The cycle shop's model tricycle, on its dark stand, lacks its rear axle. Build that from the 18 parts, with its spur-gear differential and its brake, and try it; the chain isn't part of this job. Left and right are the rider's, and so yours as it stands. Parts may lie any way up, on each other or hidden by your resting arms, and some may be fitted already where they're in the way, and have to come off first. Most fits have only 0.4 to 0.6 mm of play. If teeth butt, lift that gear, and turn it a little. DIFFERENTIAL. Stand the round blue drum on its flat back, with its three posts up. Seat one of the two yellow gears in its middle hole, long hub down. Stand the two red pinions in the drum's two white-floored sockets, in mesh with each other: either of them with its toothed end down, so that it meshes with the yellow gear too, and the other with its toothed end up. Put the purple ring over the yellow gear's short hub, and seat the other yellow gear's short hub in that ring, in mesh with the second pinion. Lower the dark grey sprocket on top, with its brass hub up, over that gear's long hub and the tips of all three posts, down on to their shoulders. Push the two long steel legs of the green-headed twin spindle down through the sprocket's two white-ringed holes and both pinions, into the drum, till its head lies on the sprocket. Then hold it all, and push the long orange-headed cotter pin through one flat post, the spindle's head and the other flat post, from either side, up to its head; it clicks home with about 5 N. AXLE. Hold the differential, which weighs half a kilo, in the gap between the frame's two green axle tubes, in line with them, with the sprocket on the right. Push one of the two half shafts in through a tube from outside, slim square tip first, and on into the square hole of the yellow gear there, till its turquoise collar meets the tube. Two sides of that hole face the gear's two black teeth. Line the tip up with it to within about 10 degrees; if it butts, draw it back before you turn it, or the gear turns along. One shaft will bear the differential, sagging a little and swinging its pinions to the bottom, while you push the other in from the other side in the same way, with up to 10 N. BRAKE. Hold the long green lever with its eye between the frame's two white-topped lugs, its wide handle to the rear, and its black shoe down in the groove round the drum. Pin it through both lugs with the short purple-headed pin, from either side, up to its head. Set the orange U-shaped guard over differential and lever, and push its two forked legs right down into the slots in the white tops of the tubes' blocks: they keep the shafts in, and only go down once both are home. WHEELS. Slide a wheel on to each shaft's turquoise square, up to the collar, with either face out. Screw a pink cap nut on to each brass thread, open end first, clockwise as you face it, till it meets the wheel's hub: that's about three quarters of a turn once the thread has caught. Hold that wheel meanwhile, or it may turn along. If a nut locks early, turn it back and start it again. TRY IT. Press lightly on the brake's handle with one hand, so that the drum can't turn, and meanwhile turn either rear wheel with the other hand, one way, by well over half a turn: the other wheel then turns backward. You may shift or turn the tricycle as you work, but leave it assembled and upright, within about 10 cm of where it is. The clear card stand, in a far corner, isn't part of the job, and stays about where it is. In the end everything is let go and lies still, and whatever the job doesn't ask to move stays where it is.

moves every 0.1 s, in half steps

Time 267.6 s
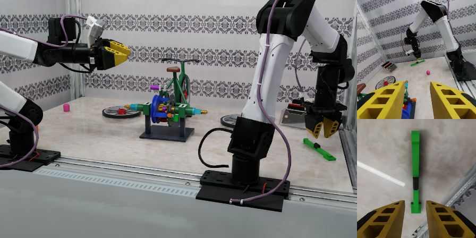C515 R603585522500600503598500519026 L467528533599501486486524404029

L500496500
L499496498
L499496498
L499496498
L499496498
L499496498
L499496498
L499496498
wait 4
R502512495
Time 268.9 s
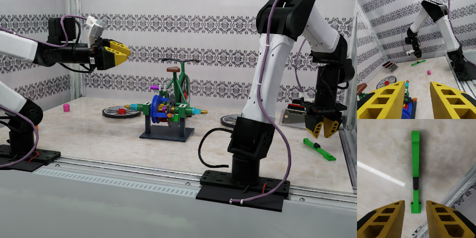C515 R603585522500600503598500519026 L467528533599501487487525404029

R507524491502500499500
R509534490
R515536495
R518532502504498494500
